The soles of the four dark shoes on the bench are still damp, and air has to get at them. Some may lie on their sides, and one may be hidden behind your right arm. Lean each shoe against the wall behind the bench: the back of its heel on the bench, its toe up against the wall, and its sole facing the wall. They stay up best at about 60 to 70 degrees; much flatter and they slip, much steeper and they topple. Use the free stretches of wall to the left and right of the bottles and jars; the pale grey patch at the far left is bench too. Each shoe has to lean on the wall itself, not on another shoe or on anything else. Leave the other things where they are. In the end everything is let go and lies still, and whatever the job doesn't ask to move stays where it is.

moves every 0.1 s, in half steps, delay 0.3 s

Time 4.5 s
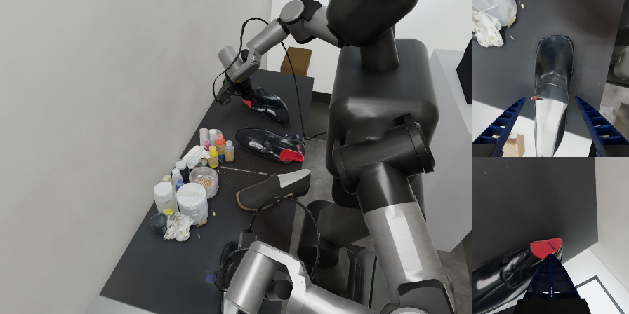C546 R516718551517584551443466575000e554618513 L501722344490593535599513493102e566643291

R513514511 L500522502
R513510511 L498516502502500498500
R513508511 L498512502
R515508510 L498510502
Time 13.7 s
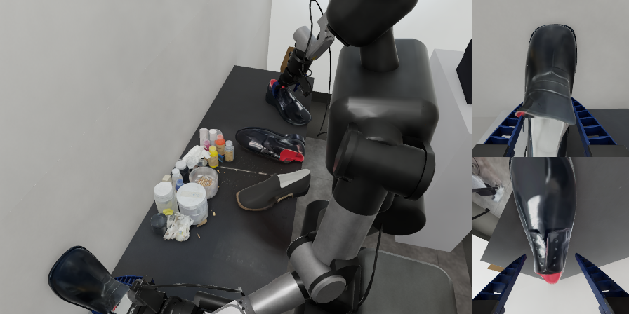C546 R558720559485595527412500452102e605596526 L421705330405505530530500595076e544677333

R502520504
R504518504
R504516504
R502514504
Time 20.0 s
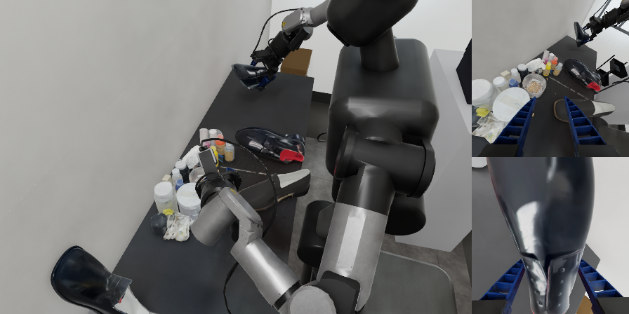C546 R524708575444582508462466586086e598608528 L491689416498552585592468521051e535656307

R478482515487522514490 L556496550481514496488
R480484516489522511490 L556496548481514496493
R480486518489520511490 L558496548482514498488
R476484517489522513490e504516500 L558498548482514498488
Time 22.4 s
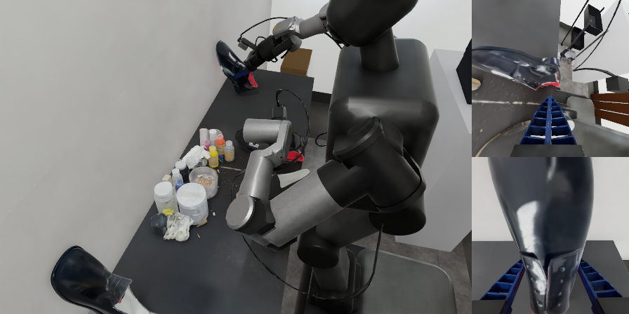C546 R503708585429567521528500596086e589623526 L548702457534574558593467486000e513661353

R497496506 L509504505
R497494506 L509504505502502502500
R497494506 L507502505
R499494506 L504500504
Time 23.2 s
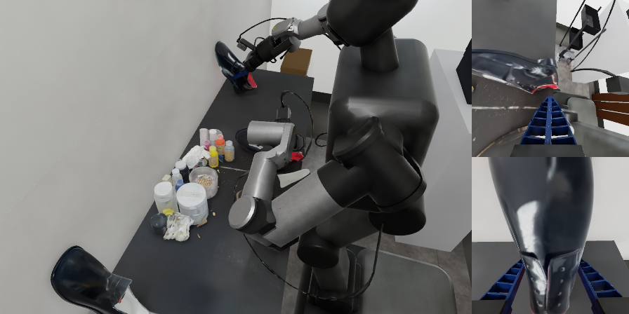C546 R503708585429567521529501596086e588624526 L551704458535573559593469483000e514662353

hold
hold
hold
hold
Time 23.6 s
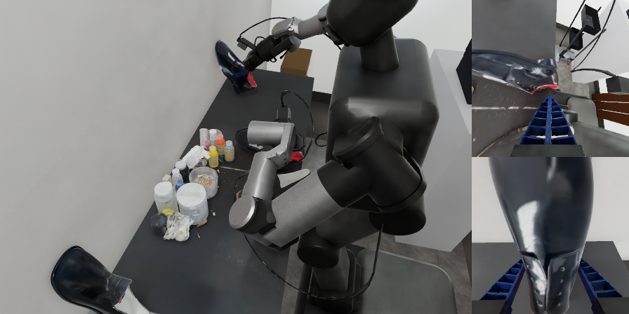C546 R503707586428566522529500596086e588624526 L551704458535573559593469483000e514662353

R500500500500502500517 L502530502500504502500
R500500502500502500517 L504560504501506506500
R502502500500500500514 L506576503499504506500
R502504498 L509572509499504506500
R502506496 L507552507498504504500
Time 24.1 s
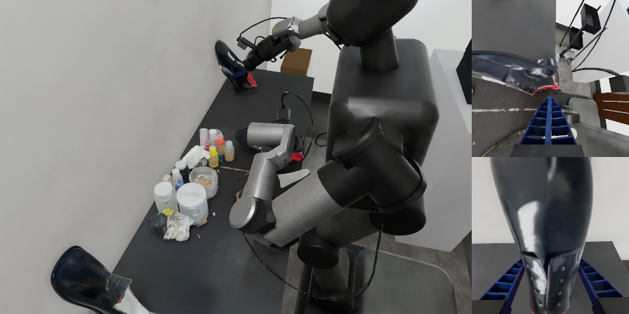C546 R503707586428566522530500595100e588624526 L551709459534573559594471481000e515663354

R500504496 L507536521
R500504498 L502528538500502502500
L503508542504502504500
L500488536508500501500
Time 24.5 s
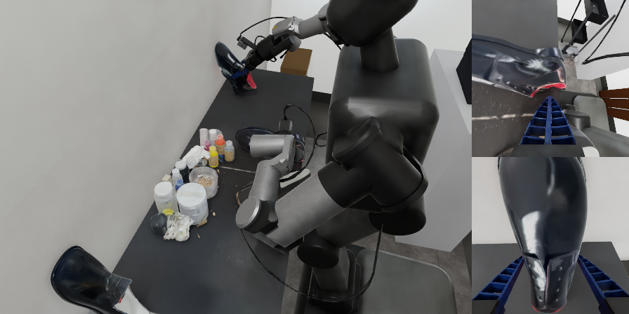C546 R503707586428566522530500595101e588624526 L552721461534575558594474479000e518666357

L500472530512500501500
L499466528516500500500
R516488496 L499462528518500500500
R529476491 L499466528516500498500
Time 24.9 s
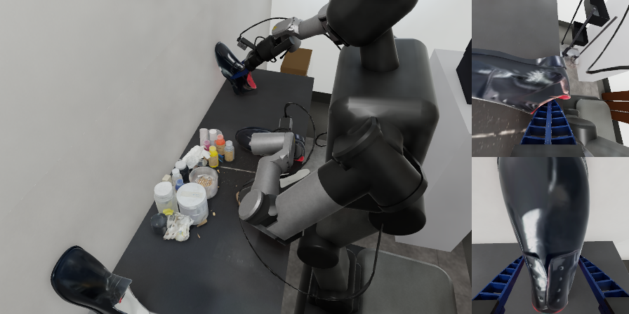C546 R503707586428566522530501595101e589623526 L553720469533572561594476477000e520667361

R545464487 L498468530516500498500
R548458482 L500468534518500498500
R548452482 L500472534516498500500
R545450485 L500476536516498498500
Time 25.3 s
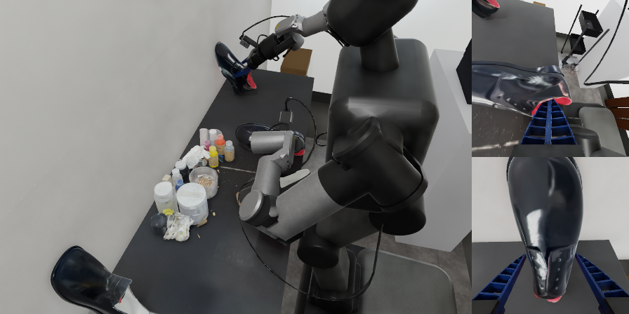C546 R507703585428566522530500595101e595617527 L553713475534564569594479473000e520667361

R537446486 L500480538516500498500
R533442486 L498484536514500498500
R530456468495496493500 L500486536514500498500
R532472450490494487500 L500486538514500500500
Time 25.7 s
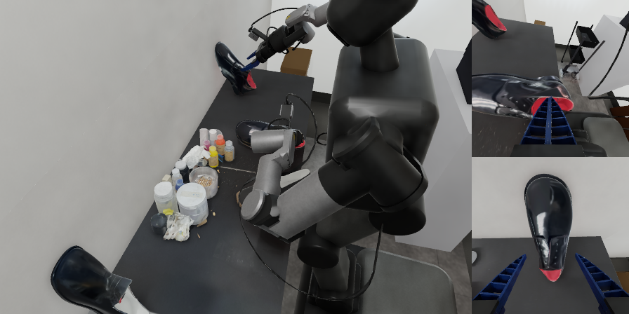C546 R516692582428566522530501595101e603605527 L553708482534555576594482471000e522668363

R525492437488490483500 L500478530512500501500
R521504435486490484500 L499466522512500499500e485488510
R514514432486490484500 L491454495504506504514e463472496
R514518434488490483500 L488452467497514508507
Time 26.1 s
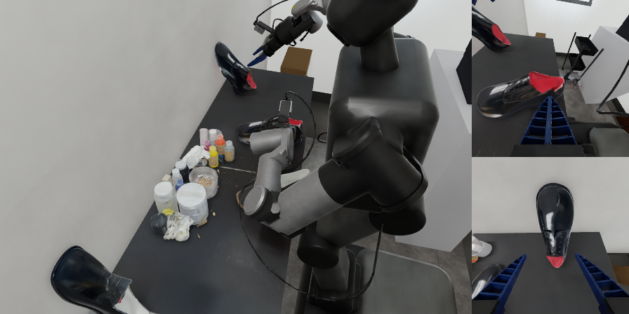C546 R522686573433573516526503596101e607594525 L553705489534548581594485470000e522667366

R510518432488490483500 L484466453492522515512
R510518434488490483500 L484488448490528519507
R508516433492490483500 L483502444488532521516
R508516433494490483500 L485508441486532522512
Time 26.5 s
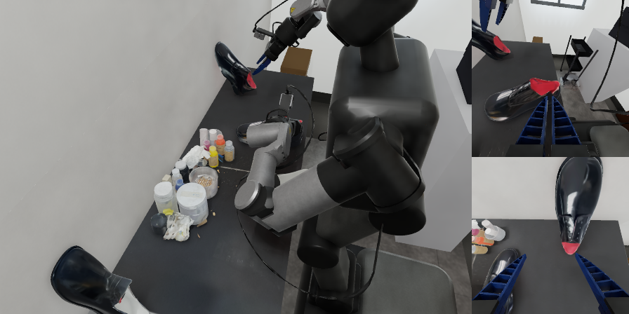C546 R526691560443582504521510597101e607591524 L552697484539550577591489461009e515662365

R508516429494490483500 L483506442486532522519
R508516431494490483500 L483506440486532520514
R505516427496490482500 L479506438488532520521
R506514429498490482500 L478506436488532520515
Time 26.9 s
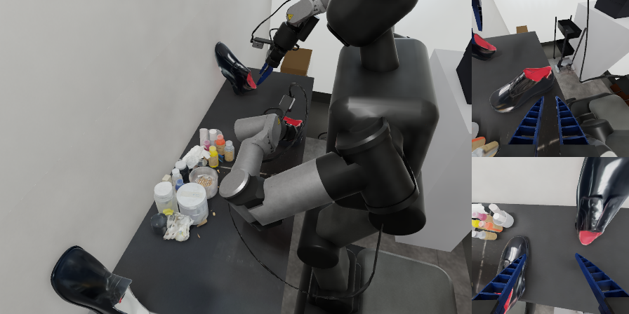C546 R529695547454589497517512598101e607590524 L549699472547563562581498441030e506652364

R505514425500490482500 L476504434486530520522
R505514427500490482500 L476502434486530522515
R503512425500490484500 L478504432488532521523e487476493
R502512427502492484500 L478504430488532520516e489478493
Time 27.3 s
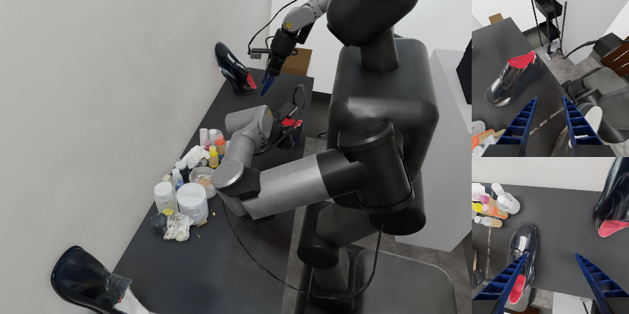C546 R532698534468595494513510599101e605592525 L545700459550574544565502424057e502644363

R502512427504494483500 L476502434488530518522
R498510434505494487500 L477502442490526517515
R496506450503494492500 L485504455491520513508
R496504462501498494500e489536505 L487504461493516509510
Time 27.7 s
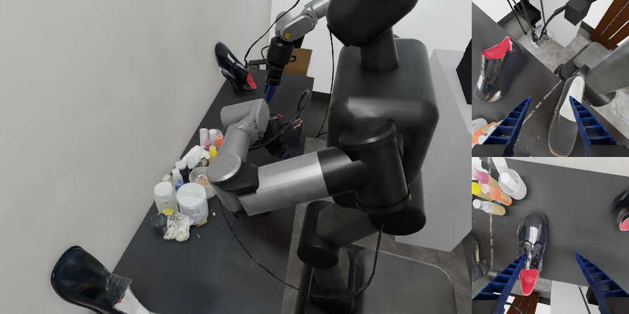C546 R534702521481598496510506599101e602597526 L541702445546585526545502411085e499639362

R497502472504500496500e490532503 L490502467495512507510
R501504474502500496500 L491502471497510506506e491472491
R501504478502500496500 L493502477496508504500e489468495
R496502482 L492502481496506504500
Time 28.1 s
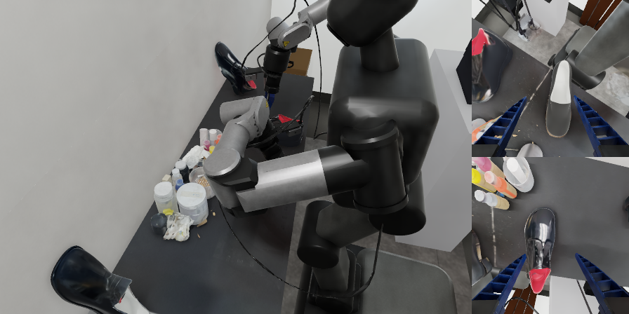C546 R533702513487599498509503600101e599603528 L538703437543589516534501406101e498635361

R498502484502498498500 L494502485498506504500
R501502488 L494500487
R499502488 L495500489498504502500
R499502490500500498500 L495500489e494478503
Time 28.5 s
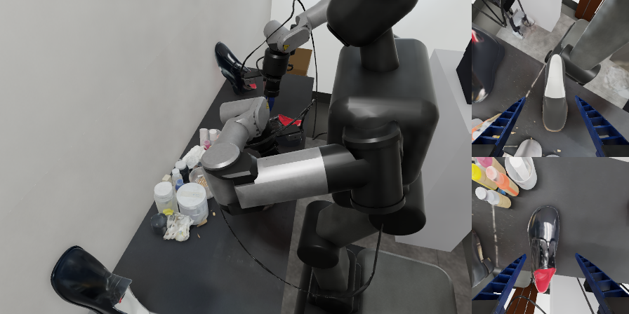C546 R534703510489599500509501600101e597606528 L537703433541590513529500404101e497631360

R501502490 L497500488498504502500e494474503
R499500490502500498500 L493500489498504504500
R501500494 L499500494
R499500494
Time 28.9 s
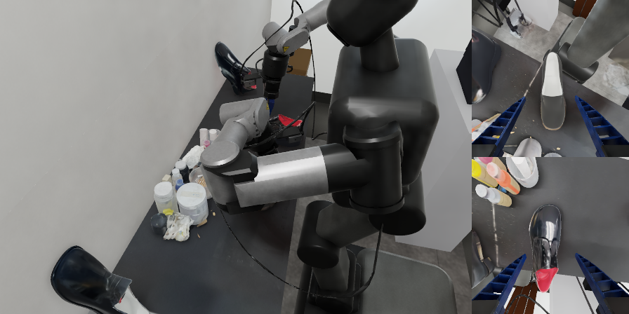C546 R534704509490600500508501600101e596608528 L536703431540591511527500404101e496629360

hold
hold
hold
R509510491499504492500 L500520500
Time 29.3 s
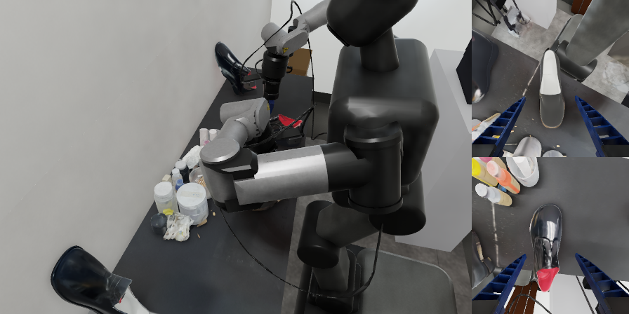C546 R534704508491600501508500600101e594610528 L536704430539591510526500404101e496629360

R518520486496506482500 L500542502498498500500
R524540481495506476500 L510562501
R528556481495508476500 L516568502
R520542484496506484500 L514546498
R511542495499502494500 L510540499
R506548499e488510497 L508540503
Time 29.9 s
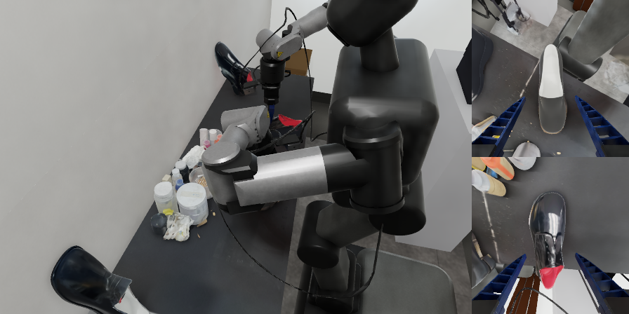C546 R539711504506600499513501599101e591616527 L537714431538592510527500404101e497633361

R514550496e490508497 L512542499
R508532501 L508528501
R504526502 L506524499
R504526500 L506522501
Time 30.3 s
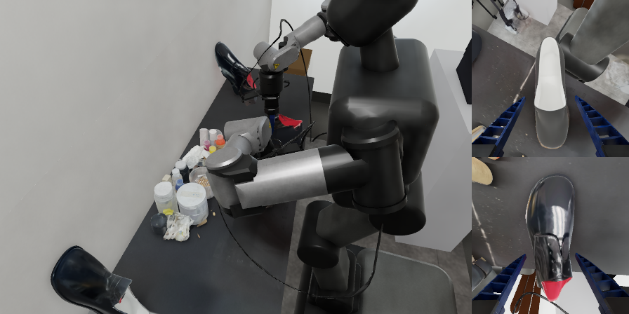C546 R541720503508600498513501599101e588621527 L538722431539592510527499404101e499637362

R508524499 L506520499
R506520499 L506516499
R504516502 L504514500e507516495
R504514502 L504512500
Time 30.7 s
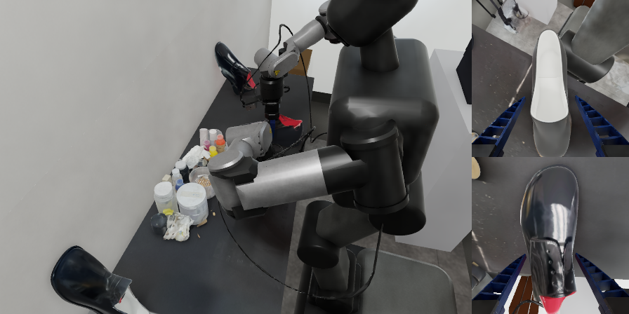C546 R541724503508600498513501599101e587622526 L539726431539592510527499404101e500640363

R504514500 L504508502
R504514500e492498499 L502508502
R502512500e490496499 L502508502
R500506504 L504508502
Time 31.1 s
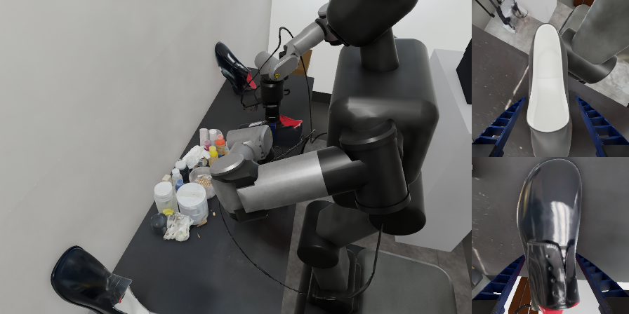C546 R542727503508600498514500599101e587624526 L540728431539592510527499404101e501642363

R500504502500502500460 L504506500500498500460
R500502502500500500460 L502502500500498500460
R500502502500500500460 L502500498500500500460
R500500500500500498460 L502500500500500500460
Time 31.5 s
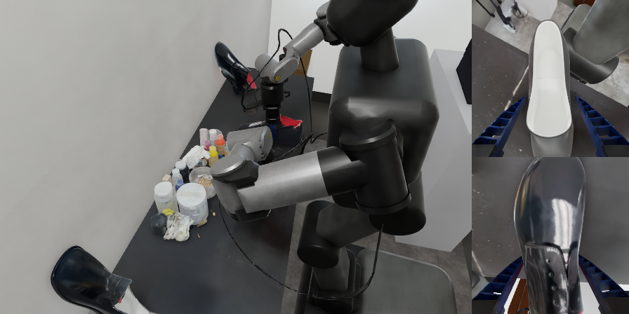C546 R542729503508600498514501599089e586624526 L540730431538592510528499404089e501643363

R500500500500500498460 L502500500500500500460
R500500500500500500460 L502500500500500500460
hold
hold
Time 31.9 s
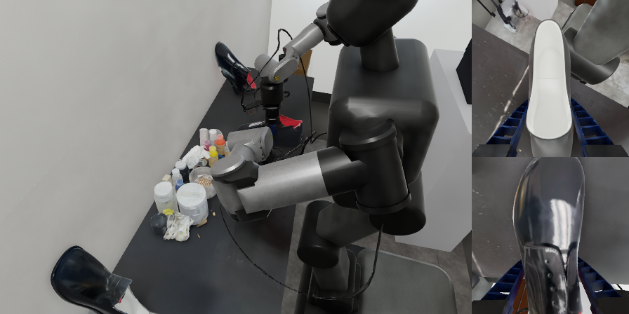C546 R542729503509600498514500599084e586624526 L540730431538592511528499404071e501643363

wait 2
R497478506498500504490 L493472489500502504490
R491456513499500506490 L481444476499502510490
R487450526499502512490 L468438466500504518490
R483456530498500516490 L465448460501506522490
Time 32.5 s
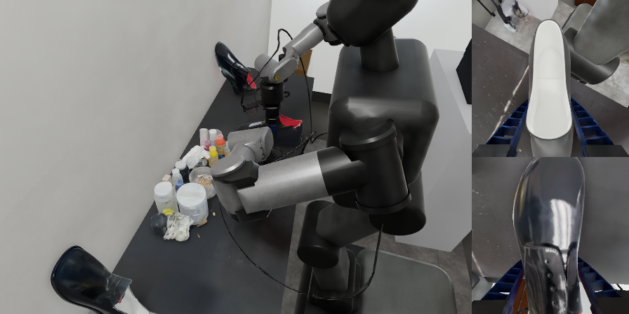C546 R542728503508600498514501599084e587622526 L540728430538592510528499404071e500641362

R488460534498500518490 L466456452499506524490
R495472523499502512490 L476470469500504516490
R495478523499502512490 L476476465500506516490
R491478527498500516490 L468474451499506522490
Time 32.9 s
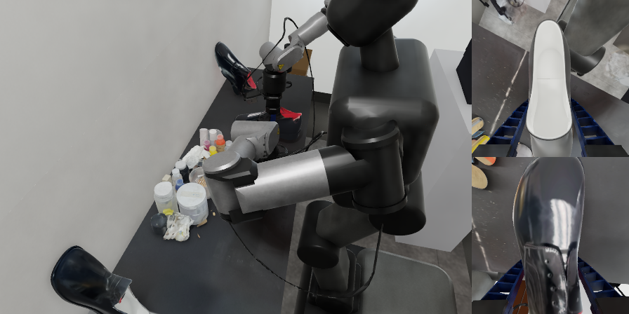C546 R539718509497600496514504599084e593613528 L534717420524597508525501403071e497632355

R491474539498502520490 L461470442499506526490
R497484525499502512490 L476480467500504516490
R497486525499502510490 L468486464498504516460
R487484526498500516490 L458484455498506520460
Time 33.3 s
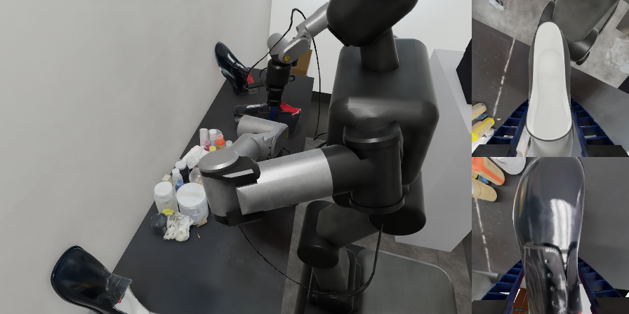C546 R537715514486599494514508599084e598607528 L530713412512599507521504402061e495626350

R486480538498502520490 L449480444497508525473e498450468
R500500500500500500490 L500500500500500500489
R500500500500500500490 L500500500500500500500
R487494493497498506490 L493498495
